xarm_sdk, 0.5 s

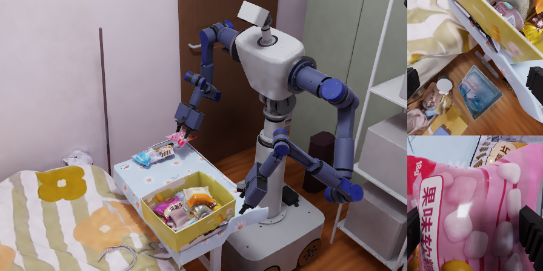R 350 -221 115, 50 7 -86, 14 -99 0, 56. L 471 413 213, 32 -27 -91, -64 -76 0, 82. Camera 1245 1294 1315, -46 -68 -56, -83 56 0
right.set_servo_cartesian([349.6, -221.1, 114.8, -179.9, -30.2, 7.7])
right.set_gripper_position(583)
left.set_servo_cartesian([470.8, 413.1, 213.0, -179.8, -24.8, -40.3])
left.set_gripper_position(848)

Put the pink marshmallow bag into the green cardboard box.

right.set_servo_cartesian([395.7, -153.6, 136.7, -180.2, -29.9, 16.5])
right.set_gripper_position(555)
left.set_servo_cartesian([471.5, 410.5, 213.3, -179.8, -24.8, -40.3])
left.set_gripper_position(850)
